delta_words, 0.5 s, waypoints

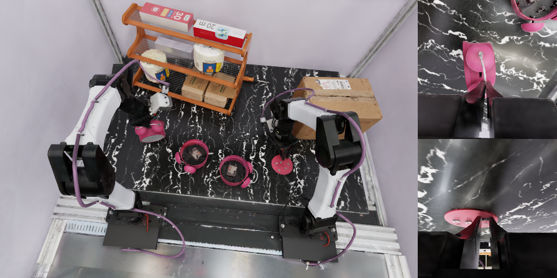R 321 867 368, 9 98 -20, 90 0 44, 9. L -207 716 426, 44 89 14, 23 4 -97, 4. Camera 882, 1 89 45, 100 -1 0

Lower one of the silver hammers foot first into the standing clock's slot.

R right 0 tipaway 0 close 8 L right 7 up 16 away 6 tipaway 3 cw 1 tipright 2 close 4
